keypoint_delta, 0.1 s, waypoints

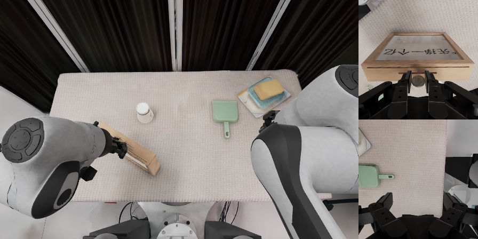R 240 561 146, -1 100 -1, -1 -1 -100, 85. L -188 618 173, 16 96 25, -85 0 52, 22. Camera 873, 0 93 38, 100 0 0

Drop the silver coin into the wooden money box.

L500504500518500489482500511
